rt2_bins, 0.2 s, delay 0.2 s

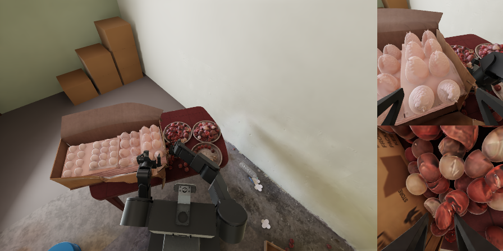R 491 141 58, 1 37 -93, -16 -92 -37, 36. L 364 247 284, 93 2 -36, 3 -100 1, 99. Camera -110 -20 1204, 63 4 -78, 7 -100 1

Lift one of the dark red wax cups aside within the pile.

0 128 128 128 127 127 127 175 128 128 128 128 128 128 2
